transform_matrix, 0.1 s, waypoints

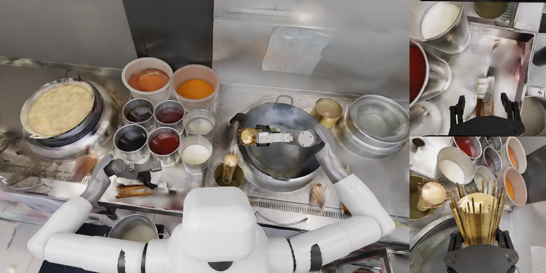R 502 -202 370, 47 62 -63, 79 2 61, 54. L 398 261 171, 19 -49 -85, -98 -18 -11, 71. Camera -93 42 1293, 54 -2 -84, -3 -100 1
right matrix: -0.396 0.789 0.470 0.502 0.784 0.024 0.621 -0.202 0.479 0.614 -0.628 0.370; gripper: 0.054
left matrix: 0.093 -0.978 0.187 0.398 -0.852 -0.175 -0.493 0.261 0.514 -0.114 -0.850 0.171; gripper: 0.071

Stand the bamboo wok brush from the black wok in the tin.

right matrix: -0.398 0.786 0.472 0.503 0.783 0.023 0.622 -0.202 0.478 0.617 -0.625 0.372; gripper: 0.013
left matrix: 0.095 -0.978 0.185 0.394 -0.856 -0.176 -0.486 0.291 0.508 -0.112 -0.854 0.160; gripper: 0.072
